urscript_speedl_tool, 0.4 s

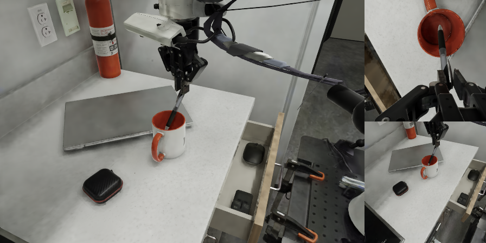R -1 315 545, 1 100 2, -71 -1 70, 13. Camera 667, 0 61 79, 100 0 0

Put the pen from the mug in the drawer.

speedl(in_tool([-0.131, -0.134, -0.011, 0.00, 0.01, -0.31]), a=5)
rq_move(255)
